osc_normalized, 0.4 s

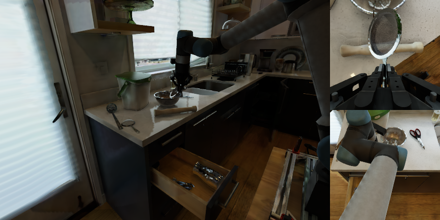R 698 -64 171, 16 -11 -98, -57 -82 0, 6. Camera 156 657 393, 63 -68 -36, -74 -67 -2

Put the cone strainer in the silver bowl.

[0.468, -0.303, -0.035, 0.037, 0.055, -0.001, 1.00]
